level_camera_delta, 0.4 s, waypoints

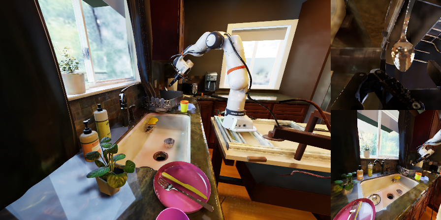R 59 160 1418, -60 74 31, -35 11 -93, 68. Camera 377, 0 31 95, 100 0 0

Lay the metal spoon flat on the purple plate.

R485497503501495503501
